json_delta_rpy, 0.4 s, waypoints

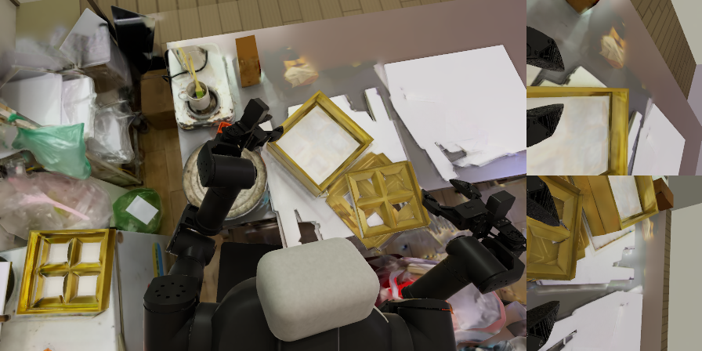R 374 -447 197, 75 31 -59, 37 -93 -2, 92. L 543 52 210, 56 -52 -64, -68 -73 0, 41. Camera 155 69 1102, 23 1 -97, 5 -100 0

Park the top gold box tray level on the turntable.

{"left": {"position": {"x": 18.1, "y": -19.5, "z": -24.7}, "rotation": {"roll": -0.1, "pitch": 0.2, "yaw": -0.1}, "grip": 0.44}}
